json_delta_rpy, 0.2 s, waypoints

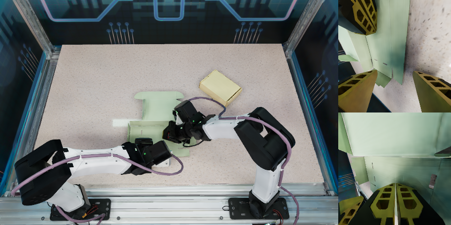R 271 14 14, 14 63 -76, 0 -77 -63, 0. L 193 93 38, 53 1 -85, -85 1 -53, 70. Camera -163 7 951, 50 -1 -86, -1 -100 0

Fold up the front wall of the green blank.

{"right": {"position": {"x": -2.9, "y": -5.2, "z": -5.8}, "rotation": {"roll": -1.4, "pitch": 0.7, "yaw": 0.0}}, "left": {"position": {"x": 8.6, "y": 3.6, "z": -5.0}, "rotation": {"roll": -0.5, "pitch": 0.5, "yaw": 0.6}, "grip": 0.76}}
